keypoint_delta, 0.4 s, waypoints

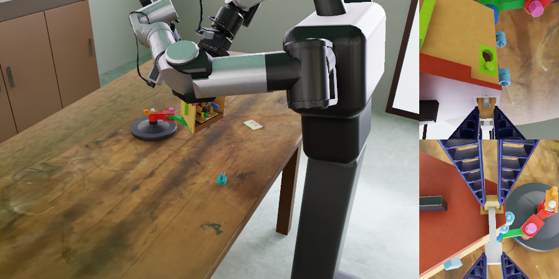R -35 567 1363, -50 74 -45, -74 -10 66, 14. L -74 564 1320, 26 87 42, -75 -9 66, 14. Camera 788, 0 51 86, 100 0 0

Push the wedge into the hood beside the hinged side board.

R494501493496500503503500497 L500500500511501491490499510
